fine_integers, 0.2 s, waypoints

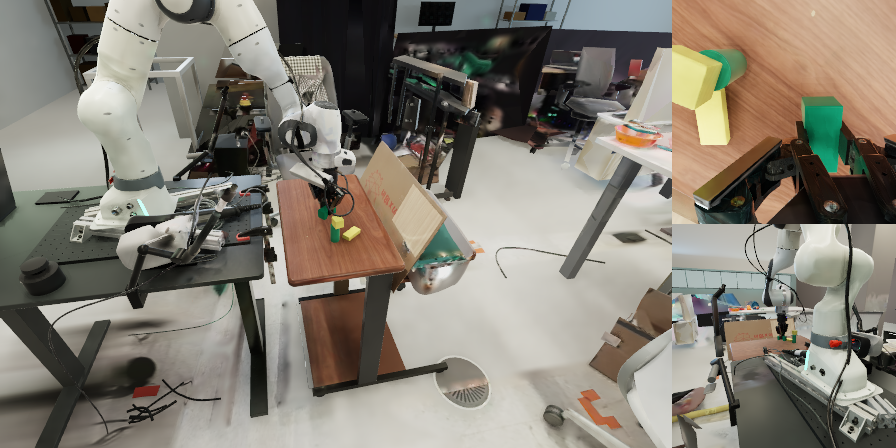R 551 -25 56, 0 -1 -100, -67 74 0, 30. Camera 433 -955 668, 13 80 -58, 99 -15 1
55106,-2530,5612,11209,-29305,98,2957

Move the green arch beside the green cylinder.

50470,-6372,6612,8479,-30243,-18,21
